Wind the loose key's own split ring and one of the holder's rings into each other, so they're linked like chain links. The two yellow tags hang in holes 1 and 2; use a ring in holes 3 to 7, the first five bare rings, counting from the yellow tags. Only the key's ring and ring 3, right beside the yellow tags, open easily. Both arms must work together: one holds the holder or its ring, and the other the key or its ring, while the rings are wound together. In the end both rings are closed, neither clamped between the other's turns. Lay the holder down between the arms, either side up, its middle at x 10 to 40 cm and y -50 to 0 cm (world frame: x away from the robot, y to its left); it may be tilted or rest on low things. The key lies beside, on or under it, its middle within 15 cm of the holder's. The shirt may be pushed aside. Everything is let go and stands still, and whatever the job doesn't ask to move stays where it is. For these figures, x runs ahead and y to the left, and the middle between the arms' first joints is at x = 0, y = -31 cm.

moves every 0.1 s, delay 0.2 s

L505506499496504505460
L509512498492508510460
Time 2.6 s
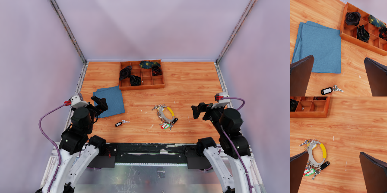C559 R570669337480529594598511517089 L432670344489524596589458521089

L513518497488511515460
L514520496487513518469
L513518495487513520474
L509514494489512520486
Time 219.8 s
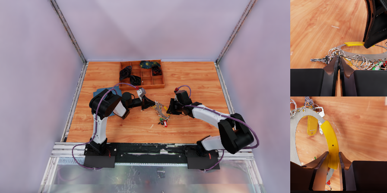C559 R537727354460580545591540509018 L513718367597505526526473407004

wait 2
L499500500501500500514
L499500500501500500510
L499500500501500500508
L502500496
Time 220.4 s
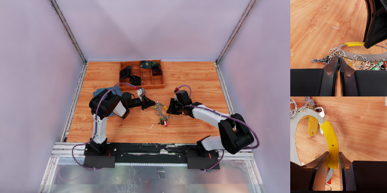C559 R536727354460580545591541509018 L512717368596505527527474407009

L502500495
L502500495
L499500495
L497500495
L495500496
L493500494
L494499493498502506500
L494498493496503514500
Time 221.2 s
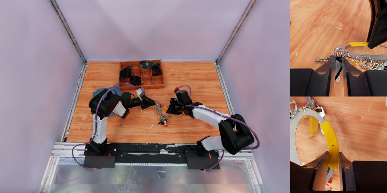C559 R536727354459579545591541509018 L512717369596505528528475407013

R502501500 L496498493495503520500
R503502500 L497499493493504524500
R504502500 L498507495492503527500
R504502500 L498516491488503530500
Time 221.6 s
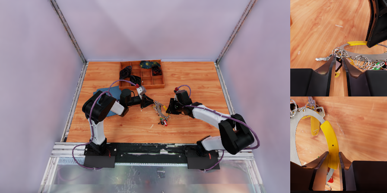C559 R535726355458579545590542510018 L511713369595514527529478407013

R504502500 L497521487487503531500
R504502500 L495520487487503531500
R504502500 L494517487488503531500
R504502500 L493514487489502530500
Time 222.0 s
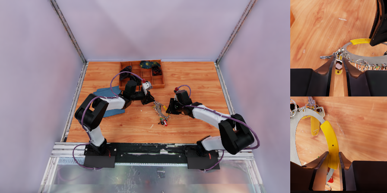C559 R535726355458579545590542510018 L513712371590536524532482407013

R504502500 L493512487490502530500
R503502499 L493516486489502531500
R502501500 L492520486488502532500
L491525486487502532500
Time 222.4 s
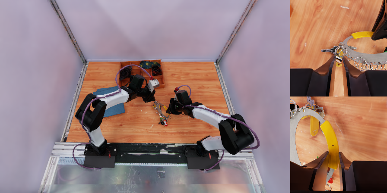C559 R536726355459579546591541510018 L514710371579558521535486407013

L489526485487502533500
L488524485487502532500
L488520486490501525500
L487519485491501517500
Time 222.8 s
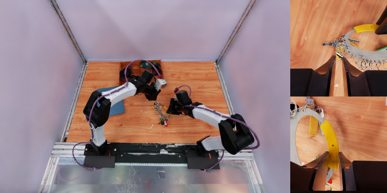C559 R536727354460580545591540509018 L516710371562577516536490407013

L486517485493500511500
L490514489494500507500
L495511492495500504500
L497510493496500503500
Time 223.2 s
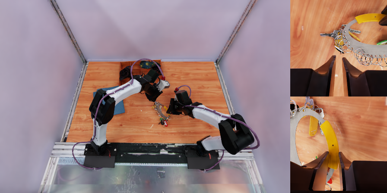C559 R536727354460580545591540509018 L514713369550586512537491408013

L499509494496500503500
L500507496497500502500
L501505497
L502500499
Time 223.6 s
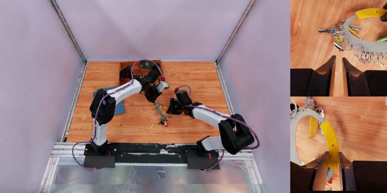C559 R536727354460580545591540509018 L512715368547588509537489408013

L502496501
L502496501
L502496501
L502497501
L501497501
L501498500
L501499500
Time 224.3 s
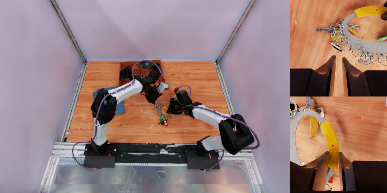C559 R536727354460580545591540509018 L512716367546588508537489408013

hold
L501500500499502499500
L501500501498504498500
L502501501497507498500
L501503501496508498500
L500508499495510498500
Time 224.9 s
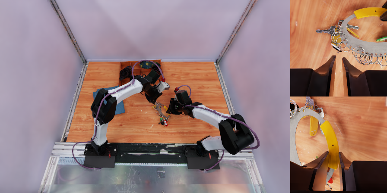C559 R536727354460580545591540509018 L513715368547588508536488408013

L497511499494510499500
L496511499494510499500
L497509500494510499500
L497507499495508499500
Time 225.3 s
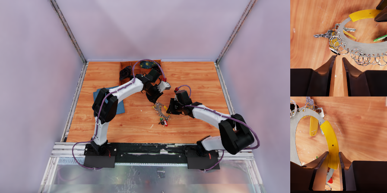C559 R536727354460580545591540509018 L515715368550587502529485406013

L497507498496506500500
L496507497497504500500
L495506498497503500500
L496506498497503500500
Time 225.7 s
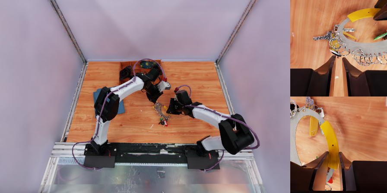C559 R536727354460580545591540509018 L515716368551586497524483405013

L496506498497502500500
L496506499
L497504500
L498503499
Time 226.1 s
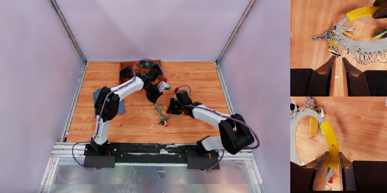C559 R536727354460580545591540509018 L515716368551586495523481404013

hold
hold
hold
L500502499
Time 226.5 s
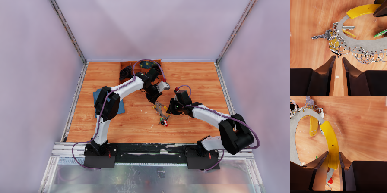C559 R536727354460580545591540509018 L514717368551586494522480405013

L501502500
L501502500
L501502500
L501502500
L501502500
L501502500
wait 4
L501500501
L501499501
hold
L501499502
L501499502
L501499502
L501498501
L501498502
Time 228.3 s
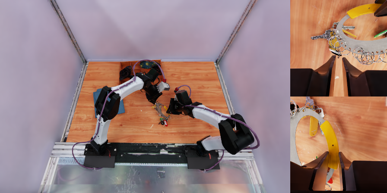C559 R536727354460580545591540509018 L514718368551586493522479405013

L501497502
L501498502
L501498501
L501498501
L501498501
L501498501
hold
hold
hold
hold
L499499500
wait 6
L499498500
L500498500
L500498500
L500498500
hold
hold
hold
hold
hold
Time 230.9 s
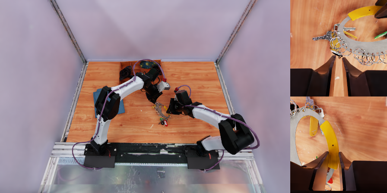C559 R536727354460580545591540509018 L514717368551586494522480405013

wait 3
L499500499500500501487
L500500499500500500487
L500500500500500500493
hold
hold
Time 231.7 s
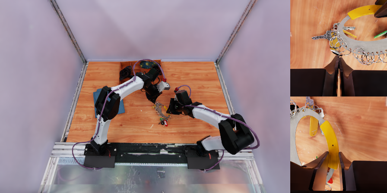C559 R536727354460580545591540509018 L514717368551586494522480405002

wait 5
L500500500500500500514
L500500500500500500508
L500500500500500500507
hold
hold
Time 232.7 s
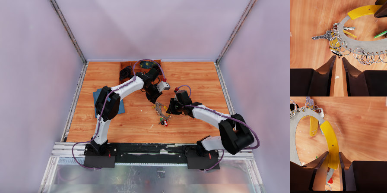C559 R536727354460580545591540509018 L514717368551586494522480405011

hold
hold
L501500499
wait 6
L501501500
L501502501
L501502501
L501502501
L501502501
L501502501
L501502501
L501502501
L501502501
L501502501
L501502501
L501502501
L501502501
L501502501
L500502500
L500502500
L500502499
L500502499
L500502499
hold
hold
hold
hold
L499500499
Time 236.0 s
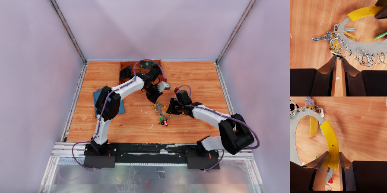C559 R536727354460580545591540509018 L515718368551586494522480405010

hold
L499499499
L499499498
L499499498
L499499498
L499499498
L499499498
L499499499
L499499499
L498499499
L498499499
L498499499
L498499499
L498499499
L498499499
L499499499
L499498499
L499498500
L499498500
L499497500
L499497500
L499497500
L499496500
L500496500
L500496501
L500496501
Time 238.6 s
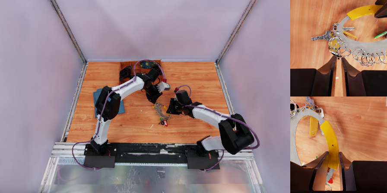C559 R536727354460580545591540509018 L514718368550586493522479405010

L501497501
L501497501
L501498501
hold
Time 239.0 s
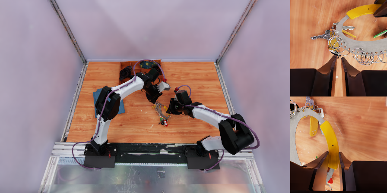C559 R536727354460580545591540509018 L514717368550586493522479405010

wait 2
L501500501
L502501502
L502501502
L502502503
L502501503
L502502503
L502502503
L502501503
L502501502
L503502502
L502503501
L501504501
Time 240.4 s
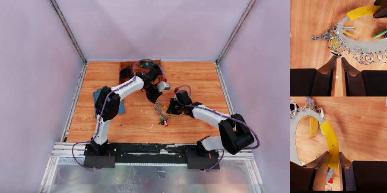C559 R536727354460580545591540509018 L514716368551586494522480405010

L500504501
L500505500
L500505500
L500505499
L500505500
L500503500
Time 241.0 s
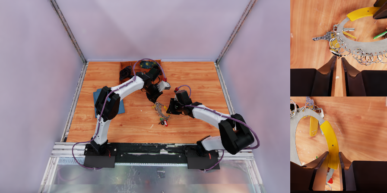C559 R536727354460580545591540509018 L515716368551586494522480405010

hold
hold
hold
hold
